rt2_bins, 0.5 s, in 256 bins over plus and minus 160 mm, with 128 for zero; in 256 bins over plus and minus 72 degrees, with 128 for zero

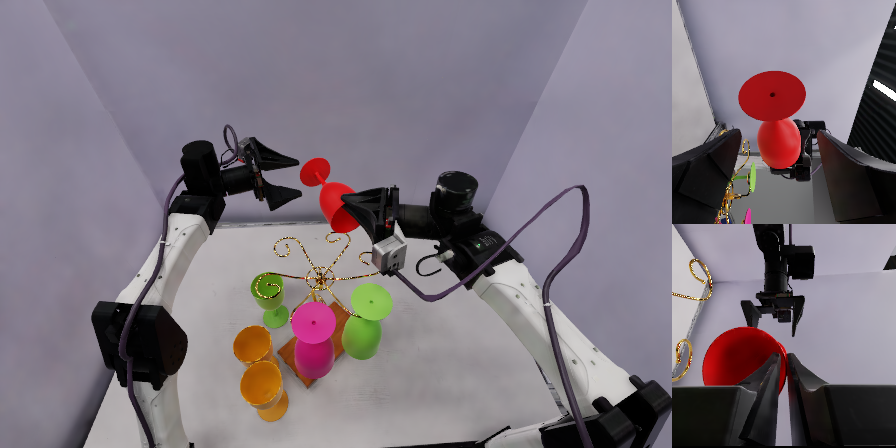R 360 -33 456, 20 98 -4, 7 3 100, 5. L 485 72 423, 34 -94 -1, -1 -1 100, 78. Camera -51 6 831, 69 -3 -72, -5 -100 0

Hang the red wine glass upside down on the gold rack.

0 128 128 128 128 128 128 255 128 128 128 128 128 128 0
